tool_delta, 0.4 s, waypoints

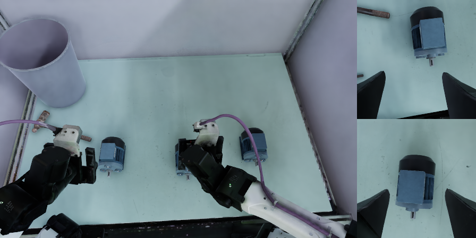R 65 750 290, -16 56 81, 99 9 13, 75. L -266 718 241, 9 65 76, 99 0 -12, 75. Camera 926, 2 88 47, 100 -2 0

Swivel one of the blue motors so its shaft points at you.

R500544457501484488501 L500501500500500500501
